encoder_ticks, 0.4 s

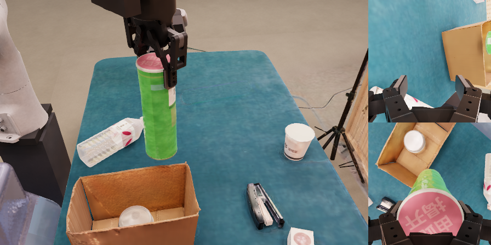R joints -5 -15 28 -125 6 111 115, 434 -47 354, 0 -3 -100, -65 76 -2, 63. L joints 18 1 -2 -144 -53 115 15, 421 211 180, 2 -75 -66, -13 -65 75, 62. Camera 466 -561 660, 2 77 -63, 100 -4 -1
1993,1877,2368,622,2112,3311,3360,63,2252,2062,2028,415,1440,3358,2221,62

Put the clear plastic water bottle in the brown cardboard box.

1986,1843,2326,584,2138,3323,3288,23,2230,2080,2013,441,1573,3419,1906,62
